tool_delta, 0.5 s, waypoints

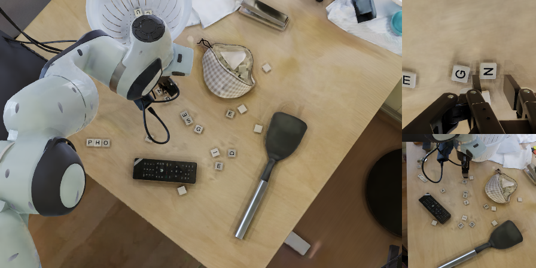R -109 1394 503, 1 100 0, -62 1 78, 31. Camera 1421, 0 97 26, 100 0 0

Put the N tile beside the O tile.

R497503506499501499501
